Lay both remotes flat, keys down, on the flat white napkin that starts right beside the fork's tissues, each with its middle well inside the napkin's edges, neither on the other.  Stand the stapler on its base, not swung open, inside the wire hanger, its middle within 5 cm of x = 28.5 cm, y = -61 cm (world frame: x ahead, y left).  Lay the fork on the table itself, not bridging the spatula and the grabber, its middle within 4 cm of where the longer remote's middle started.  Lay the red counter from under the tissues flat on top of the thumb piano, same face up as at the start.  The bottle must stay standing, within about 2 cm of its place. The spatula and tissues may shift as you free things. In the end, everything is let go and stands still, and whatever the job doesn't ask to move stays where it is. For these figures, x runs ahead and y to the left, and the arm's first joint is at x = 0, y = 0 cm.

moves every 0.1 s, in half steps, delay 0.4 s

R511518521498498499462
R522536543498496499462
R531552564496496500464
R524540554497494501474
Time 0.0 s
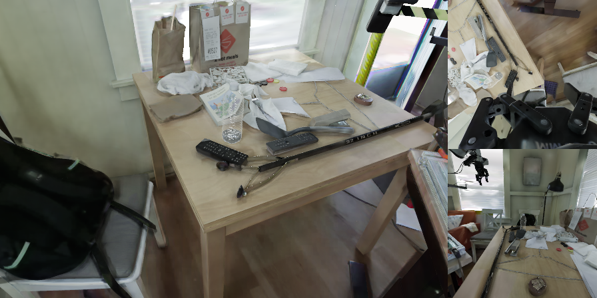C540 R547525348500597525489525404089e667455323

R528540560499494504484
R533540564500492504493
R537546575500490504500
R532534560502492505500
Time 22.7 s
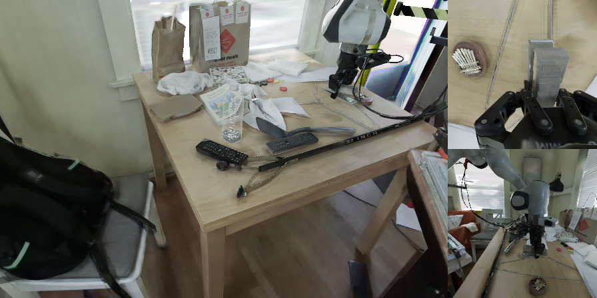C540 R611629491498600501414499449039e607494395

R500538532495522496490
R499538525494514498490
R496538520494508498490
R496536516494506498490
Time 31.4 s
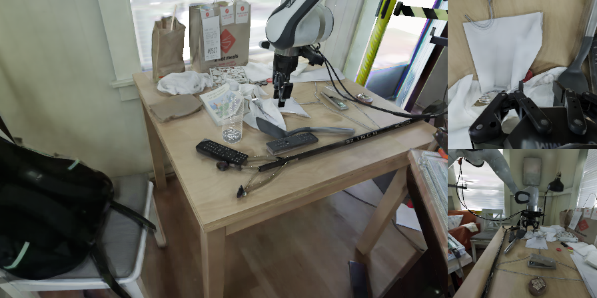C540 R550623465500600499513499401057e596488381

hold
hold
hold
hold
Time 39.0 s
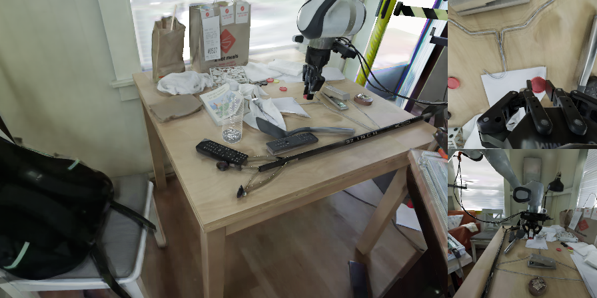C540 R581622475499600495512495401031e608484388

R573468537510498497490
R577468539510496497490
R585470542510496497490
R571470539510498497490
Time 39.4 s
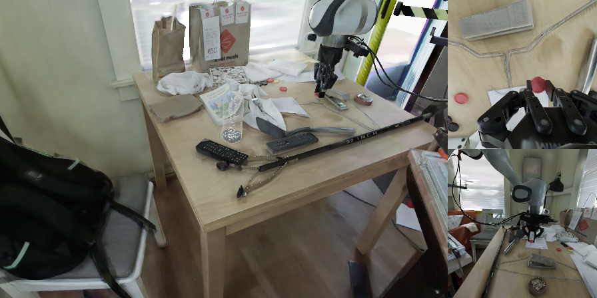C540 R592621479499600495512495401031e612484390

R575470540510498497490
R576470543510498497490
R584470548510498497490
R569470544508498497490
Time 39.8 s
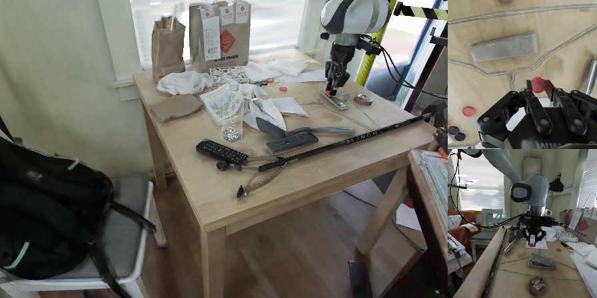C540 R603621482499600495513496401031e617484392

R571470549508498497490
R574470553508498497490
R581472556508498497490
R568476550506498496490
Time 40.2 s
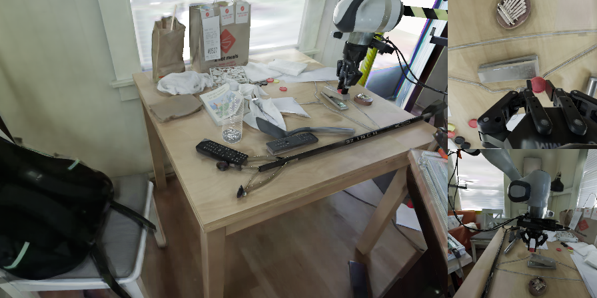C540 R615621485498600496513496401031e621484394

R573482550504498495490
R576488553504498495490
R585492557504498495490
R568492550504498495490
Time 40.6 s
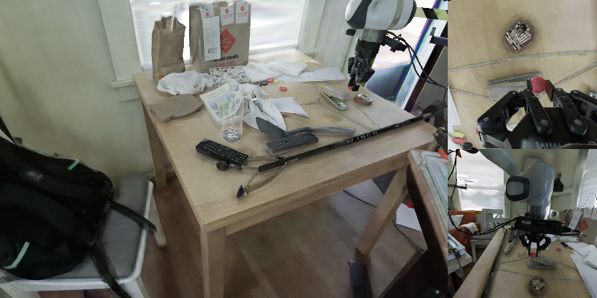C540 R626620489498600498513498401031e626484396

R553512546504498495490
R533526541504498495490
R521534538504498495490
R515534538506498496490
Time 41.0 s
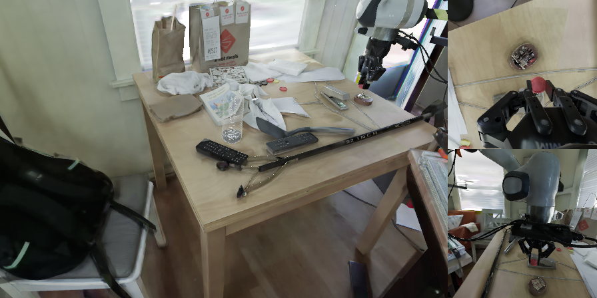C540 R637620493498600498513498401031e630486399

R513524539508498497490
R510516540508500497490
R505508541510500497490
R503506542510500497490
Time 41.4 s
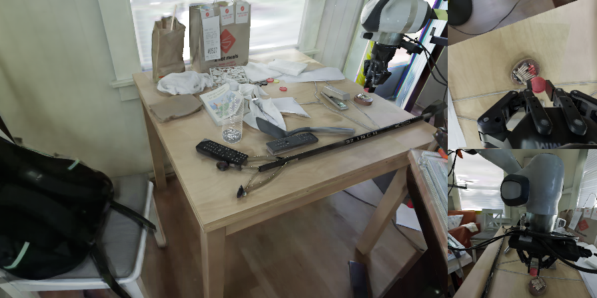C540 R642626494499600496513496401031e632490402

R501506541512500498490
R502506539512500498490
R502504537510500497490
R501502537510500497490
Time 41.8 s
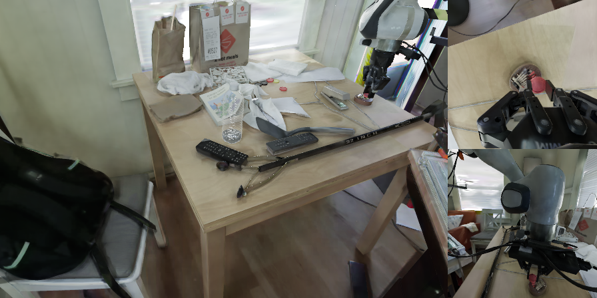C540 R643631494499600495513495401031e632493404

R501500537510500497490
R501500537510500497490
R501500535510500497490
R501498535509500499490
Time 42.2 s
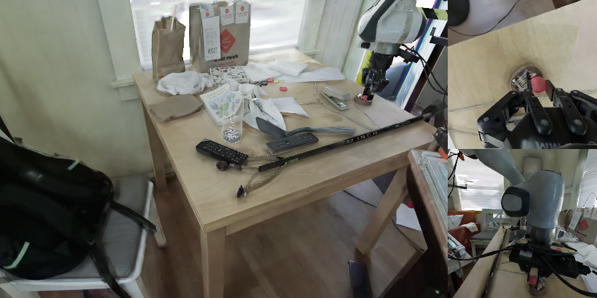C540 R643632494499600495513495401031e632495404

R501498535509500499490
R501498535510500497490
R501500530507500498490
R501498520
R500498511
R502498507
hold
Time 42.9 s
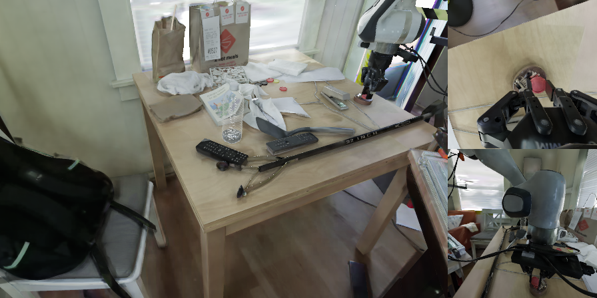C540 R643633497500600498514498401031e632495405

hold
hold
hold
hold
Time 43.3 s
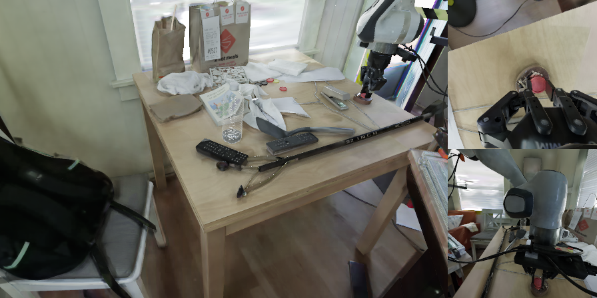C540 R643633499500600499514499401031e632496405

R501498498501500498516
R501498498501500498516
R501498498501500498516
R499498497500500500509
R499496497
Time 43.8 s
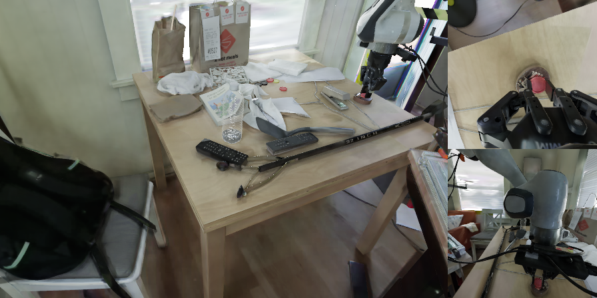C540 R643633499500600499514499401031e633496405

R500496496
R501496496
R501496496
R501496496
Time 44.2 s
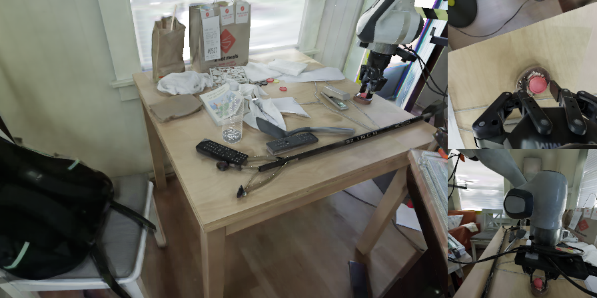C540 R643633499500600499514499401047e633496405

R501496496
R501496496
R500452496
R498408495
R470390471500498494500
R444390439500496489500
R423424416499496487500
R415458404498496484500
R423484407500496483500
R435496414502496484500
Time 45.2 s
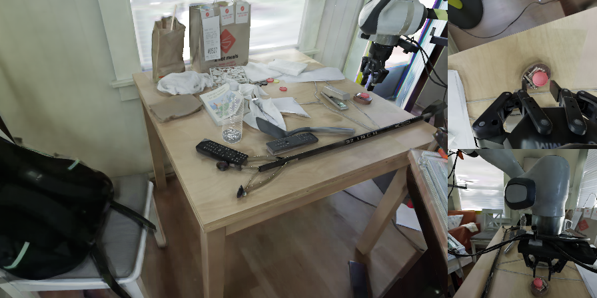C540 R640621501502600503515502401047e631490401

R441498421505496483500
R445494427505496483500
R444488429507496483500
R441486432506496485500
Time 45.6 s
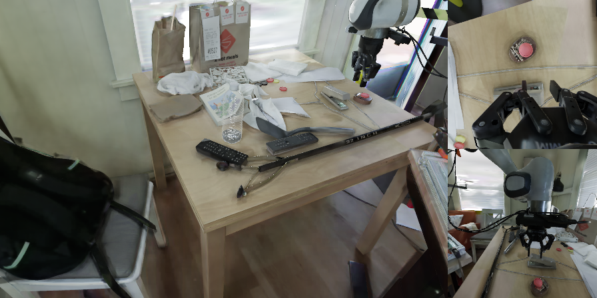C540 R625617489509600502519501402047e624481393

R441486432506496485500
R440486434506496485500
R442486434506496485500
R443486437506496485500
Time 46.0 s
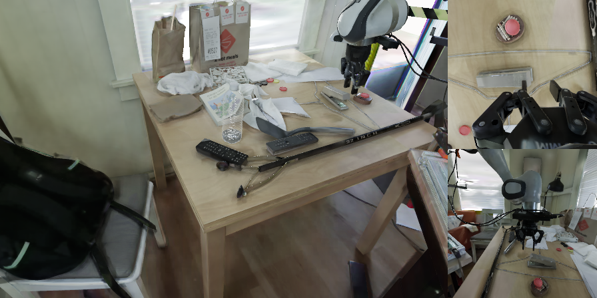C540 R614618479517598505522501402047e616478387

R442486439506496485500
R442486441507498483500
R444486441507498483500
R444486439507498483500
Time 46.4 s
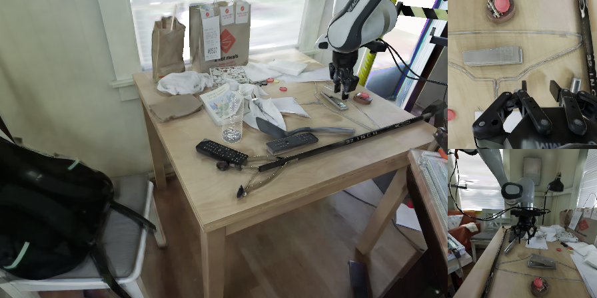C540 R603618469524597508526501403047e609476380

R444484439505498483500
R448482441503498482500
R447482443503498482500
R447482445505498481500
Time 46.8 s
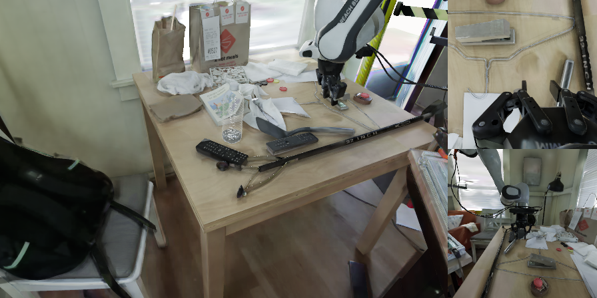C540 R591619460529595512529503404047e603475374

R446482447505498481500
R444482450506498479500
R441482453506498479500
R439484459508498480500
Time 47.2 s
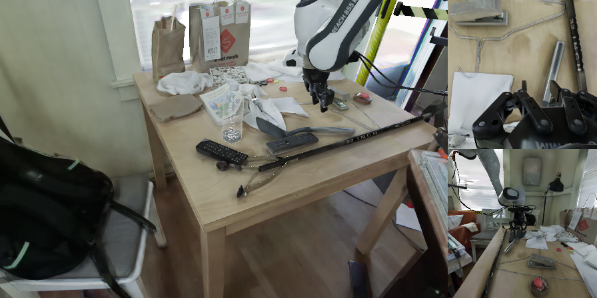C540 R580619449535592515533502406047e598475367

R435488462508498480500
R434492461508498480500
R432496460509498478500
R427496461509498478500
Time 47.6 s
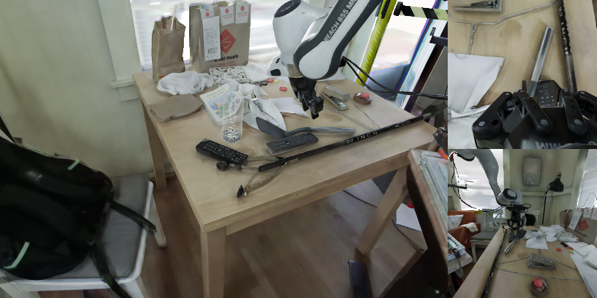C540 R570618439541589518536502407047e593476361

R425498460509498478500
R430498464508498480500
R448498480507500483500
R456496485507500483500
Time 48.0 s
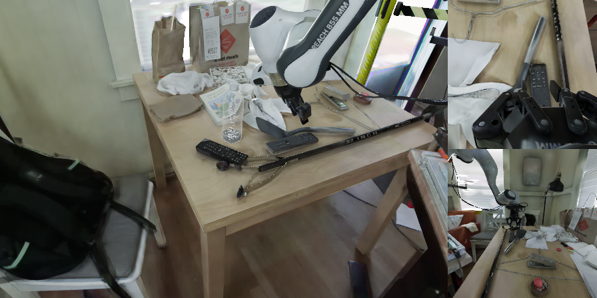C540 R561618431546586521539501408047e589477356

R463496490506500485500
R465494491506500485500
R468494489505502487500
R471494491506502490500
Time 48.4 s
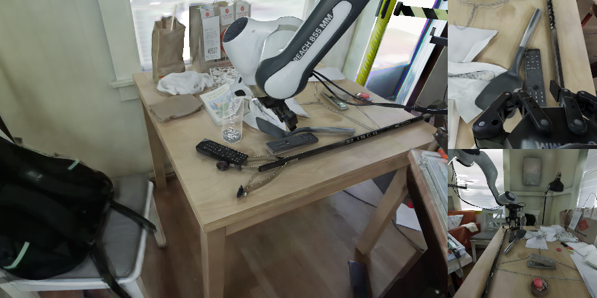C540 R550618423552582524541500409047e584481352

R477496493506502490500
R479496494504502489500
R481494495504502489500
R481494495504502491500
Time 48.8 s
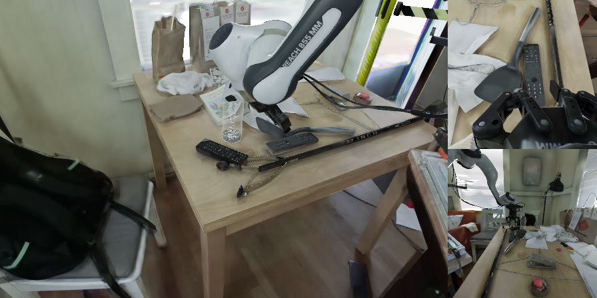C540 R545618420554580525543500410047e581484350

R481494495504502491500
R486494497504502491500
R490496498505502493500
R494496500505504493500
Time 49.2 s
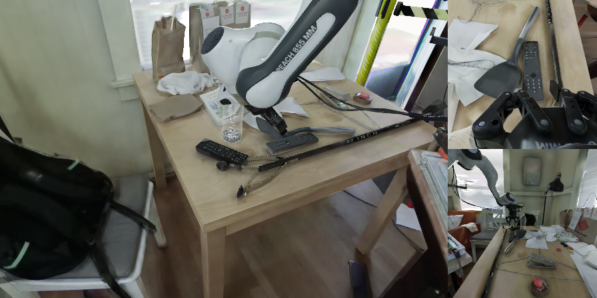C540 R543618419555579526543500410047e580486350

R497494503505504493500
R497494503503504493500
R497494503502502494500
R495496502
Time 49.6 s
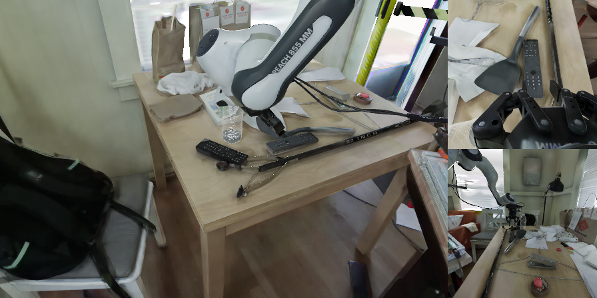C540 R542618418556578527544500410047e579487349

R497498501
hold
hold
hold
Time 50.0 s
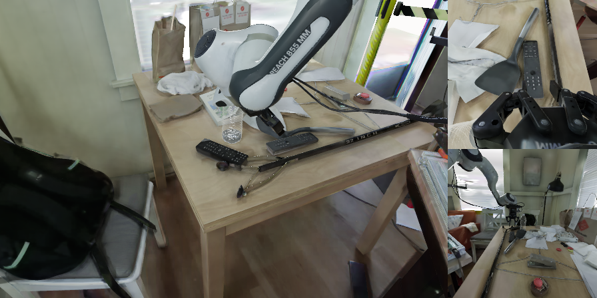C540 R541618418557577527543500410047e579487349

hold
hold
hold
hold
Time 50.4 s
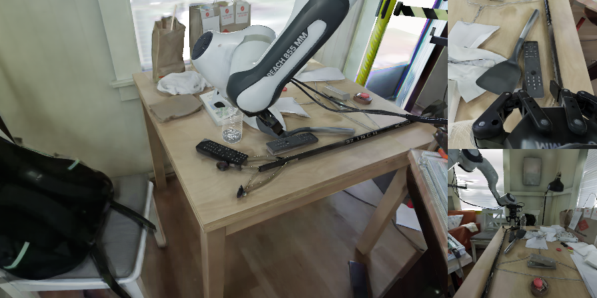C540 R541618418558576528543500410047e578488349

hold
R503530503500500500517
R505556510500500500517
R503572514500498500514
R500580515499498502505
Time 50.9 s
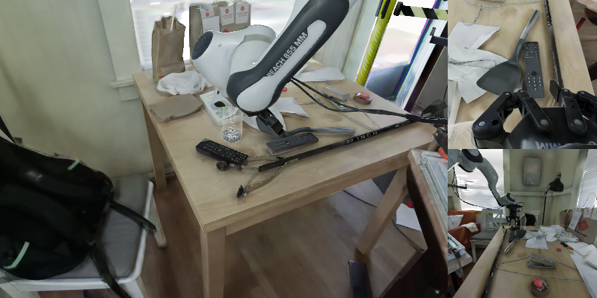C540 R541617418558576528543500410047e577489349

R498574516
R497564514
R494550510500500506500
R493540506500500506500
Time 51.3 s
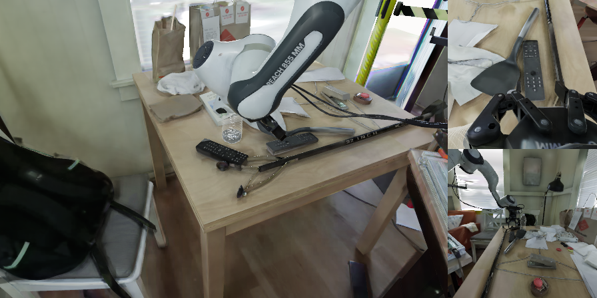C540 R543624419560575528543499410064e576492349

R493534502499500508500
R494532498497500507500
R497530497497500507500
R498530495497500507500
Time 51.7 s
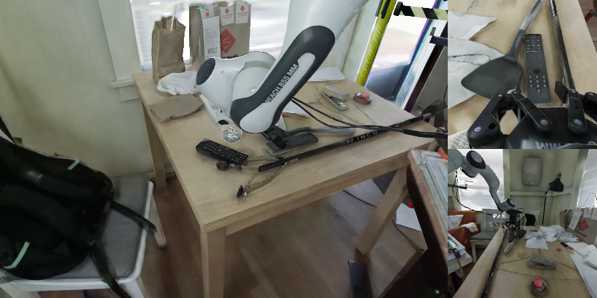C540 R545631420560574529544499410064e573497350

R498530493497502507500
R499530491498502506500
R498526493498502506500
R496522494497500507500
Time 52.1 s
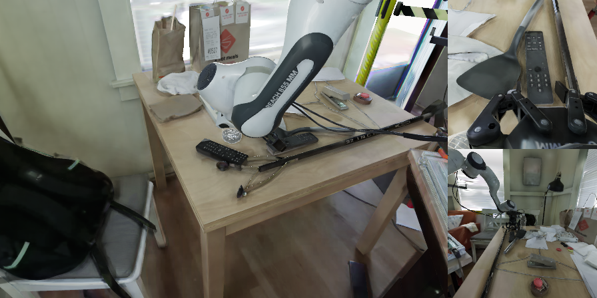C540 R545633420560574529544500410064e572498350

R495518496497500507500
R495514496497500507500
R495514496497500507500
R495514496497500507500
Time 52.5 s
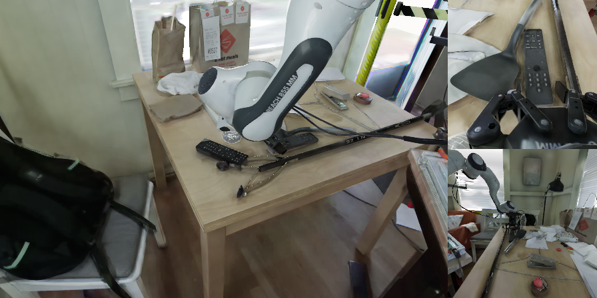C540 R545635419560574529544500410064e572499350

R499512497498500506500
R503506499
hold
R503496499
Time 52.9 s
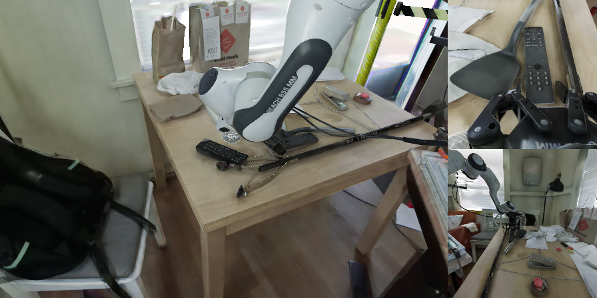C540 R544636419559575529544500410064e572500350

R501494498
R501494498
R502492501
R502492501
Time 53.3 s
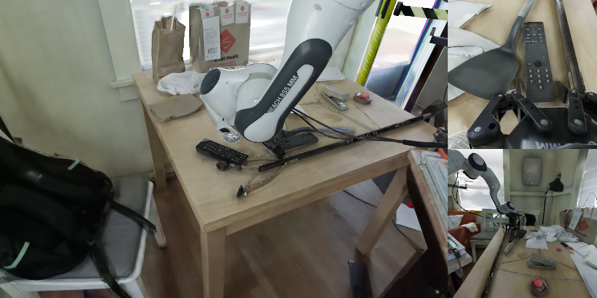C540 R545638419558577528543500410064e572500351

R502492501
R500494500
hold
hold
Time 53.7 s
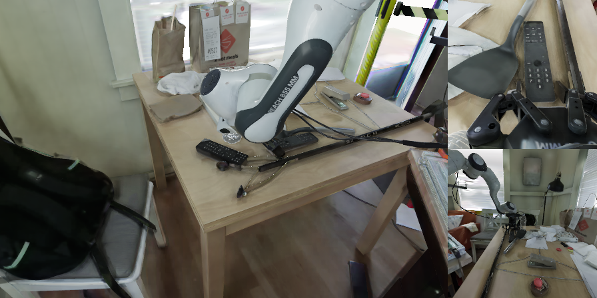C540 R545638419558577528544500410064e572499351

hold
hold
R500502500500500500460
R500502500500500500460
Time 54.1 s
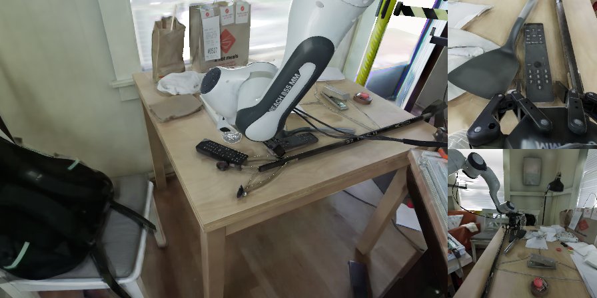C540 R545637419558577528544500410064e573499351

R500502500500500500460
R500500500500500500460
R500502500500502500460
R500502500500502500460
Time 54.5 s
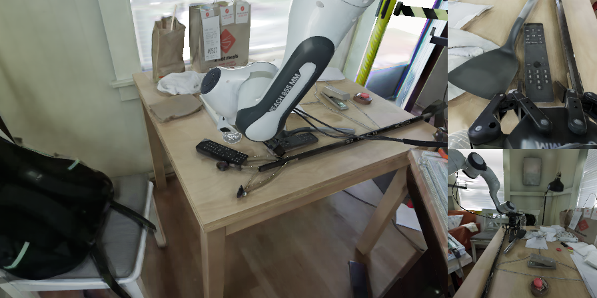C540 R545637419558577528544500410051e573499351

R500502500500500500460
R500502500
R500502500
R500502500
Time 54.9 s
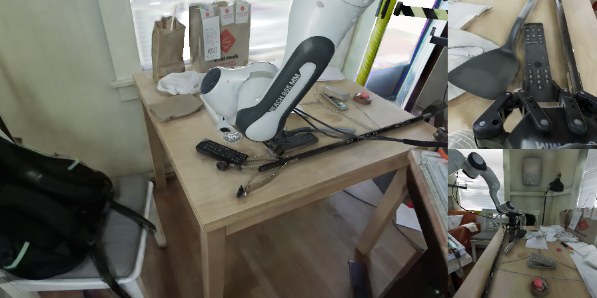C540 R545637419558577528544500410046e573498351

R499502502
R498458493
R497416486
R499396487493500512490
R505386487487500523490
R514392491481500533490
R519404495475498542490
R524416494472498545490
R522422487470498548490
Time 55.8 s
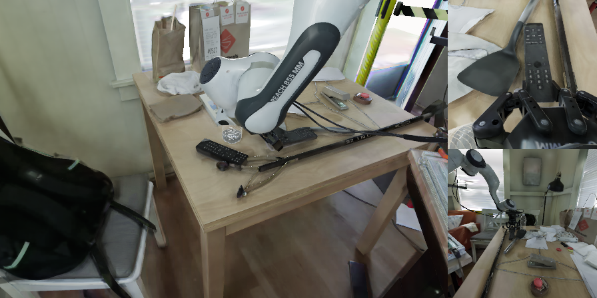C540 R542628418554580527543502410046e577491351

R517426483470498550490
R514428482470498550490
R510430485471498551490
R509432488474496550490
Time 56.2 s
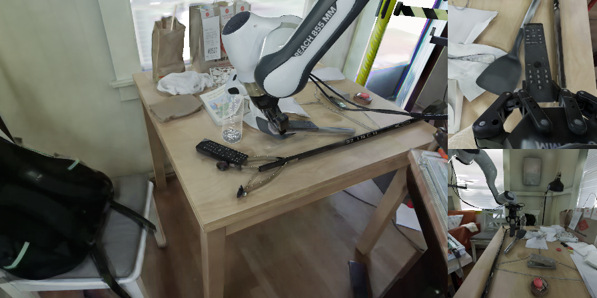C540 R544616420536591519543502410046e590476354

R508436490476496551490
R507438492476496551490
R507442494476496551490
R505444498478496551490
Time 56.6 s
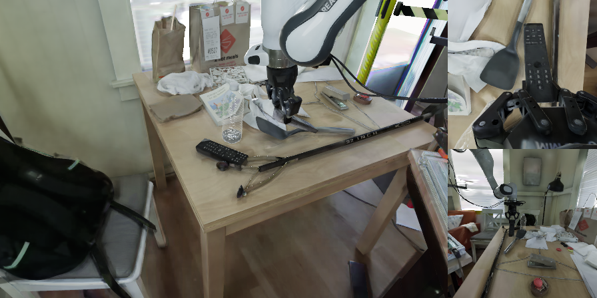C540 R545608419512599506541500409046e604466356

R504450501480496552490
R501454503482496551490
R501458503482496551490
R499460497480494550490
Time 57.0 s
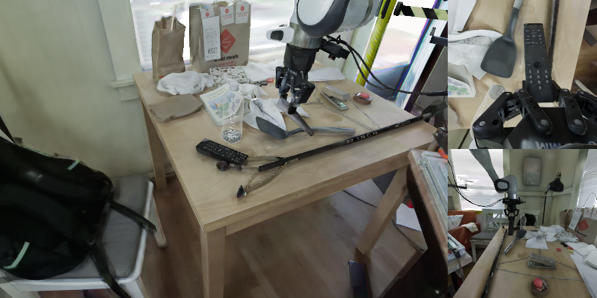C540 R546600419488599492541498409046e615461357

R497462497478494551490
R494464500479494554490
R490472503478496556490
R487480506480496557490
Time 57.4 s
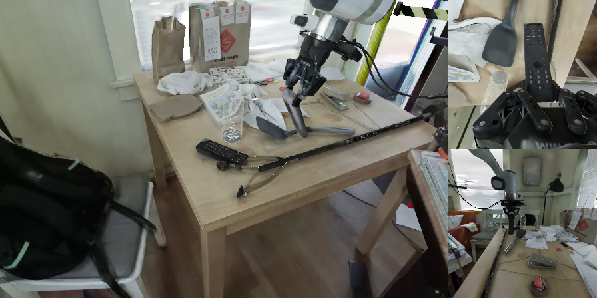C540 R548596420464592483540499409046e621459358

R487498510480496557490
R486512514480498557490
R486522520480498557490
R483526528482500557490
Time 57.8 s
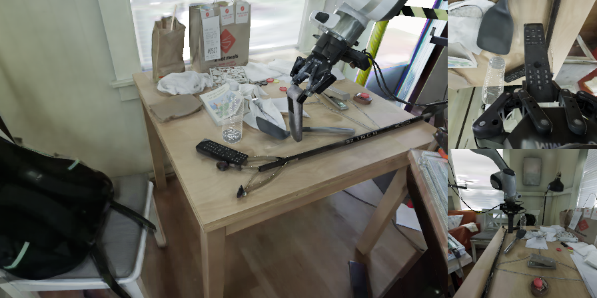C540 R549593418444578472541497409046e624459362

R482532536482500557490
R480536539484502558490
R481542542484502558490
R483546543483502560490
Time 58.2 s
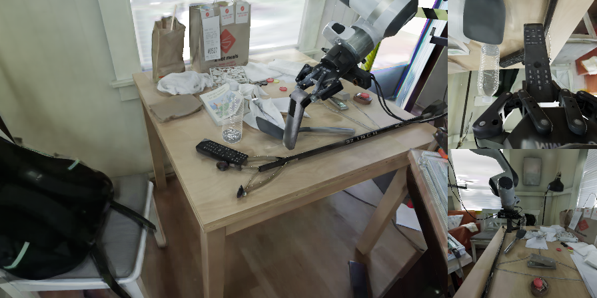C540 R551596416428558463542495410046e624464371

R504546551491502546490
R522544558496504531490
R533540563506504513490
R542538562513502499490
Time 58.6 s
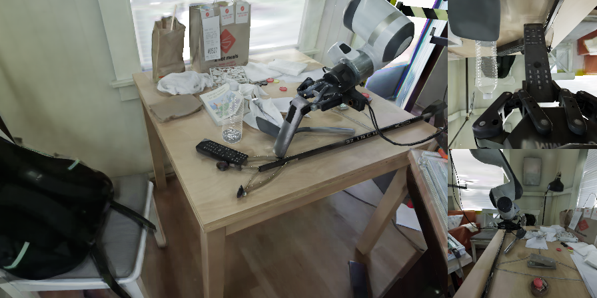C540 R551601416416535458543495410046e623474385

R543546555523498481490e504504506
R543554549528496468490e496488488
R538558545531496459490
R532554538531498454490
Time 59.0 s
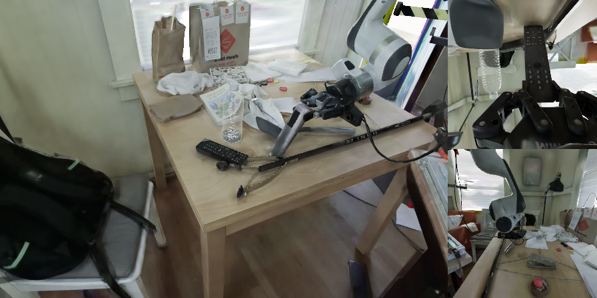C540 R557607421413526459541494409046e624483394

R525550529530498450490
R524544522529498449490
R516530513521498463490
R515524510519498467490
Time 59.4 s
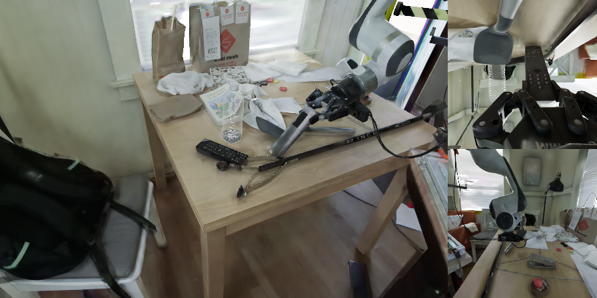C540 R563615426419544461542498409046e624481393

R520526510519500469490
R523528511517500468490
R517522511514498475490e489488483
R515520510513498477490e491492486
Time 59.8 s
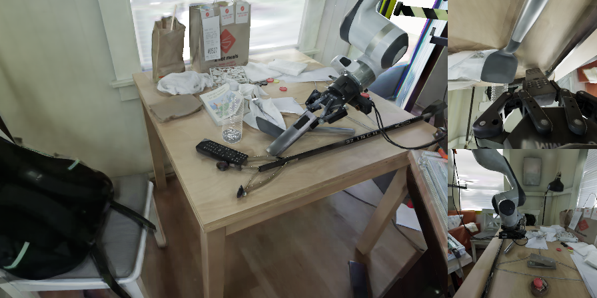C540 R565620428430564467542498409045e620477388

R513520510513498477490
R513520510514500475490
R512520509514500475490
R508514507512498479490
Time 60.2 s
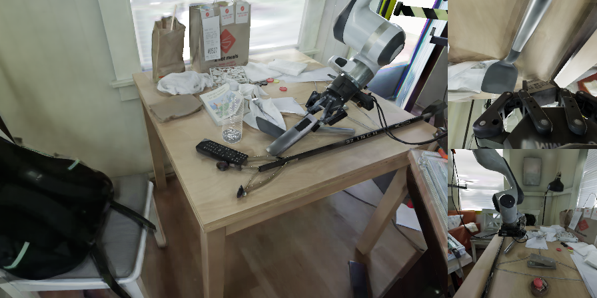C540 R567624429439574471542498409045e618476385

R504508506510498487490
R502504505506498491490
R502502505504500495490
R502502505
